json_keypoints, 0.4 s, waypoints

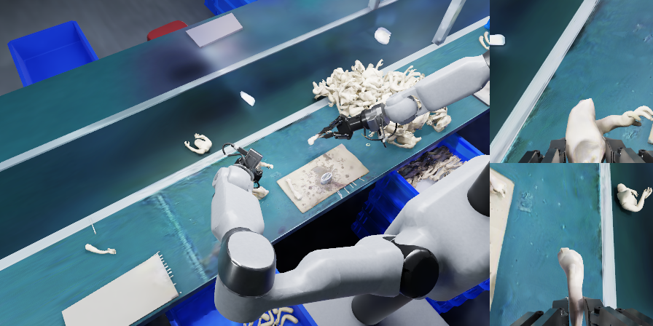R 520 -62 121, 53 57 -62, 72 8 69, 12. L 522 219 153, 47 -54 -69, -87 -42 -26, 31. Camera -40 591 1137, 49 -29 -82, -53 -85 -2
{"right": {"points": [456.5, -130.6, 196.1, 508.4, -63.0, 110.1, 531.7, -60.4, 132.3]}, "left": {"points": [465.2, 284.6, 236.3, 500.2, 208.7, 146.6, 544.0, 230.1, 159.7]}}

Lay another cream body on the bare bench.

{"right": {"points": [429.5, -149.2, 157.0, 472.5, -80.4, 67.9, 489.9, -81.5, 77.8]}, "left": {"points": [430.5, 350.8, 164.8, 501.0, 285.8, 91.9, 516.2, 294.0, 102.0]}}
